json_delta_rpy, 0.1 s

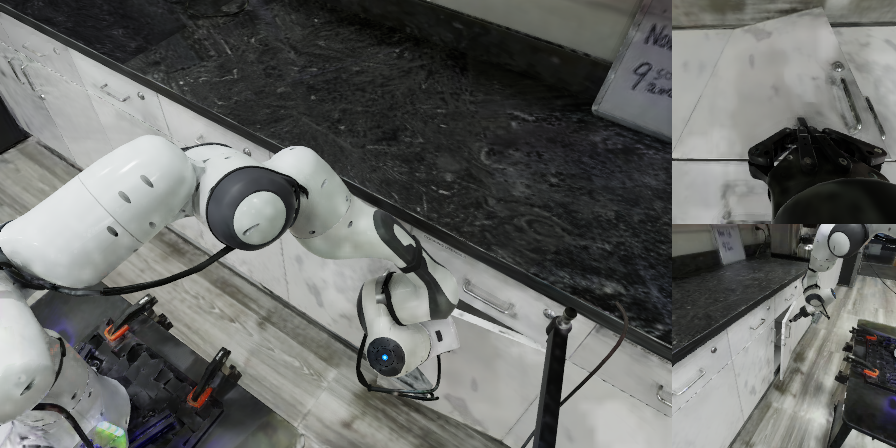R 588 -373 -261, 69 -5 -72, 7 100 -1, 0. Camera 0 -492 790, 53 35 -77, 56 -83 0

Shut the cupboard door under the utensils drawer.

{"arm": {"position": {"x": 5.8, "y": 0.8, "z": 0.0}, "rotation": {"roll": -0.1, "pitch": -0.3, "yaw": -0.9}}}
